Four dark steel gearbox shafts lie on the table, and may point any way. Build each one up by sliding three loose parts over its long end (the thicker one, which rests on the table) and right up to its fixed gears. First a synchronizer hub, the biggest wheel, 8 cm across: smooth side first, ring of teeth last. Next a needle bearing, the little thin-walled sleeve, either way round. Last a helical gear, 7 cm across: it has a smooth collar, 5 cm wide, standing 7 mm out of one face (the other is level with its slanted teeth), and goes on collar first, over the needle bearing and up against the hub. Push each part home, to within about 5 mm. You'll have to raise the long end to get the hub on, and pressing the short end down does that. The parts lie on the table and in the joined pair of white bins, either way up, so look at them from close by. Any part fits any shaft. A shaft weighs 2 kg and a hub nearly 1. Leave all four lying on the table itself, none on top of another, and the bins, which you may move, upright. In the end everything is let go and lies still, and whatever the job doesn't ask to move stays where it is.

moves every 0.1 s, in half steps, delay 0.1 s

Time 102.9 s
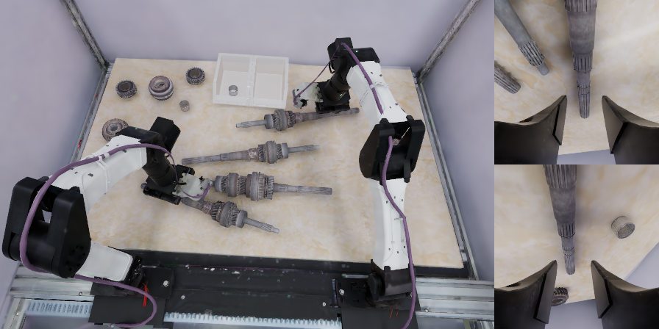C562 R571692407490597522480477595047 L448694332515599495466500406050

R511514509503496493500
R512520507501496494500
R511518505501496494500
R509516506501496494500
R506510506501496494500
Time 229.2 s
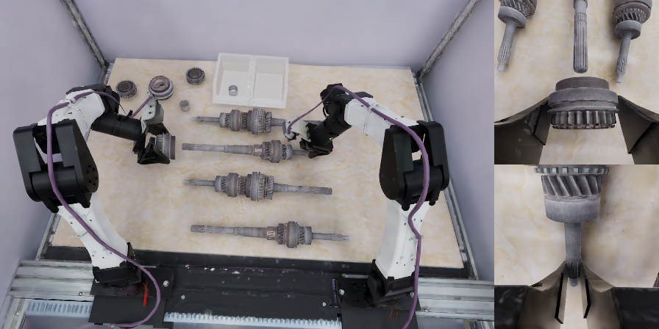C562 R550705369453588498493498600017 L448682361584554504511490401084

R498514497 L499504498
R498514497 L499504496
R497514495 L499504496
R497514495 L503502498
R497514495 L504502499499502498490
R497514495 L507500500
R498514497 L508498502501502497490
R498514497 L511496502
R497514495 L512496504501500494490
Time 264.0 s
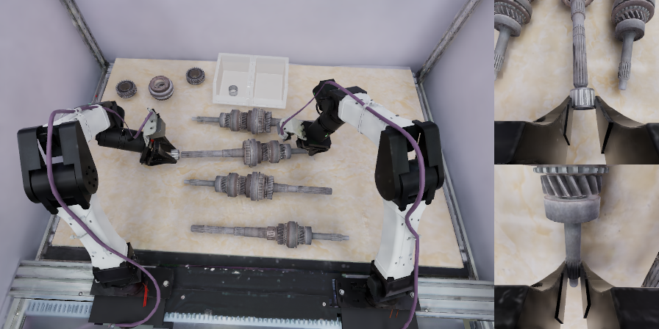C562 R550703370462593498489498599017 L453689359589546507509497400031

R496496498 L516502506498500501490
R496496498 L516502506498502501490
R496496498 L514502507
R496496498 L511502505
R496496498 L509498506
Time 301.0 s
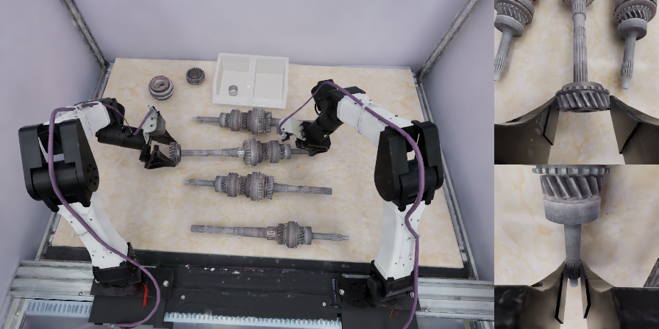C562 R550703370464593498491499600017 L452688360588547506508497400067

L513504508
L513502508503502501490
L512502507
L508502504
L503502505
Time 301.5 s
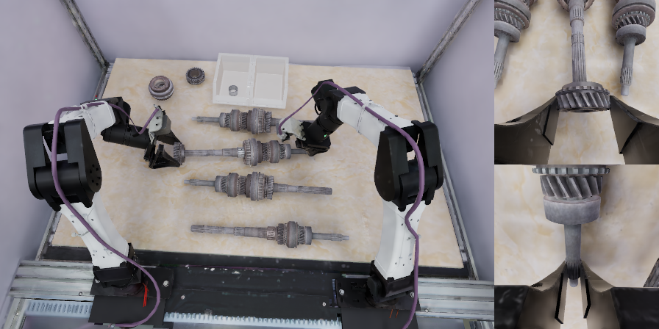C562 R550703370464593498491499600017 L455689360588547504507496400067

L499502506
L499502506
L499502506
L499502506
hold
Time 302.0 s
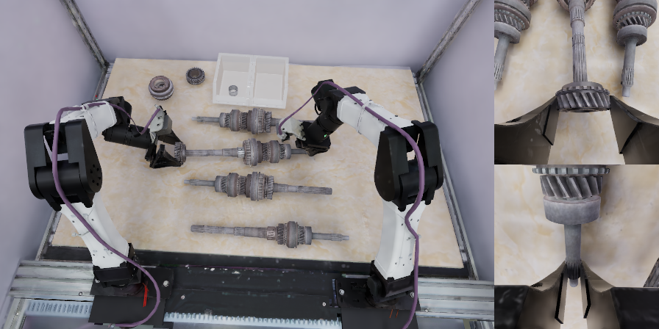C562 R550703370464593498491499600017 L455689360588547504507496400067

hold
hold
hold
hold
L518502509503498501490
L540504519506496501490
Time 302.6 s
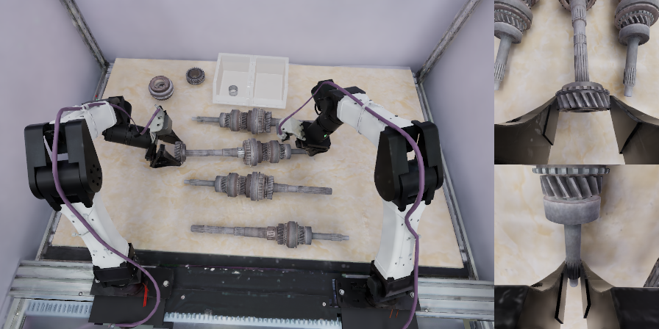C562 R550703370464593498491499600017 L455689361588547505507497400067

L565506528508492502490
L582502539512490504490
L585500547513486505490
L583500555514484510490
L579500560513482513490
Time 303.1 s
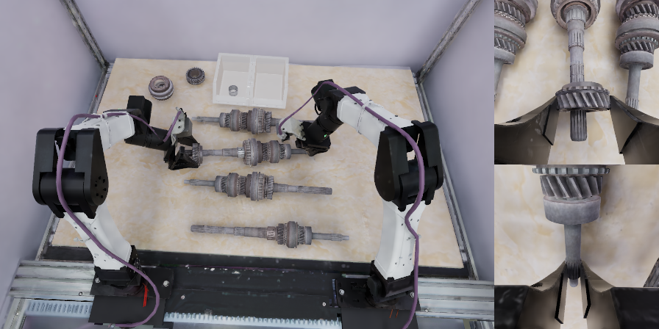C562 R550703370464593498491499600017 L471691361588547506508497400067

L579500560513480515490
L576500548513482515490
L569498541513484513490
L552496537514484510490
L542492537514486507490
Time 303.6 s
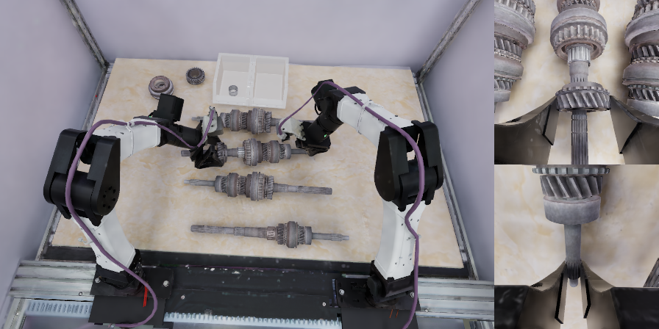C562 R550703370464593498491498600017 L486692362585552508511497401067

L538492535513488505490
L533490531513492505490
L532492529514494503490
L530492526513496501490
L530492523512498499490
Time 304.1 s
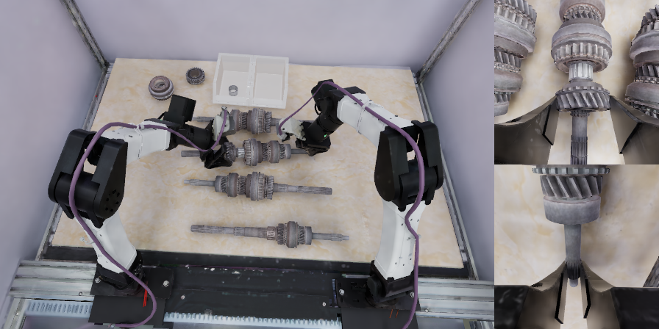C562 R550703370464593498491498600017 L491693363583555511514498401067

L530492523512500499490
L526494516509502499490
L522496511506502498490
L520498508503502498490
L520498508
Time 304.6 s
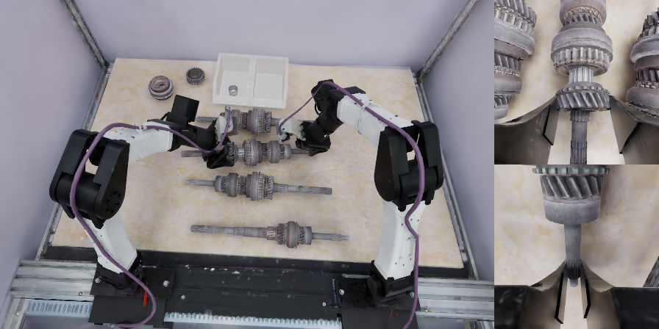C562 R550703370464593498491498600017 L492693363582556512515499401067

L520498508
L520498508
L520498508
L520498508
L516498509
L513496508
L506496508
L503494508
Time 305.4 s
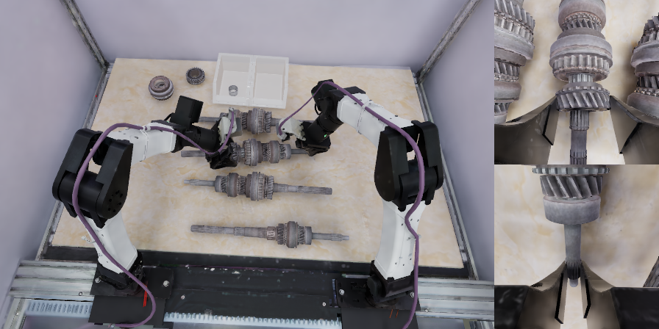C562 R550703370464593498491498600017 L495694363582556512515499401067

L501494509
L500494507
L500494507
L499496506
L496496505
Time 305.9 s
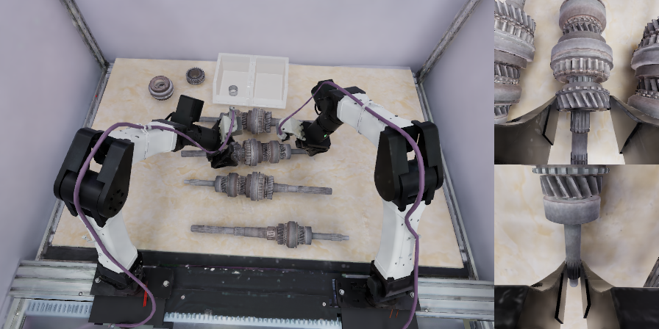C562 R550703370464593498491498600017 L495693363582556511514499401067

L496496505
L498496504
L498496504
L498496504
L498496504
L498496504
L498498504
L498496504
L502500506503500498490
L507502507502502496490
L514500507504506488490
L520498508505510482490
L516502509504510481490
L517506510504508478490
L519508507504506485490
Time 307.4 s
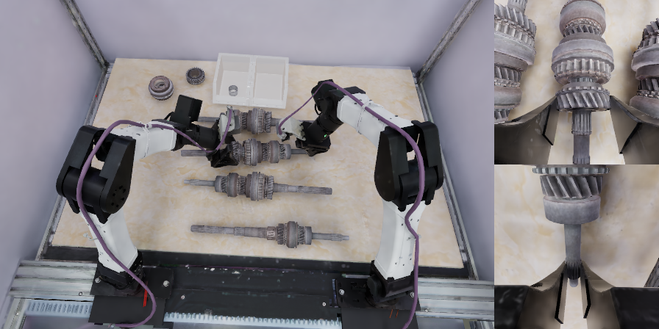C562 R550703369464593498491499600017 L496694364586551508511497401067

L515512504503500493490
L516510499
L516508502501498502490
L520508501
L521506503
